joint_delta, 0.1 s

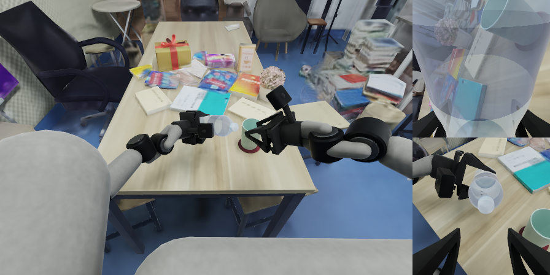R joints -6 72 -21 -149 57 29 4, 461 -65 234, 60 64 -47, 72 -69 -2, 50. L joints -8 36 -22 -100 -32 -18 -24, 591 63 136, 61 -71 -35, -55 -7 -83, 60. Torso joints 604. Base. Camera 63 60 608, 70 1 -71, 1 -100 0

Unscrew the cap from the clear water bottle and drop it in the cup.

R499499500500497500502499 L500500500500500500500490 B500500500
